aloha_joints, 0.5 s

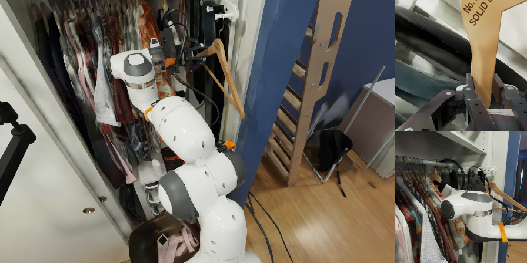R joints 15 13 24 -78 -96 79 -33, 642 101 726, 45 -89 -1, -50 -25 -83, 28. Camera -144 52 1111, 69 7 -72, 11 -99 0
[0.254, 0.221, 0.424, -1.369, -1.668, 1.379, -0.568, 0.31]

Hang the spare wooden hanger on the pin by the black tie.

[0.277, 0.241, 0.429, -1.349, -1.671, 1.343, -0.560, 0.61]
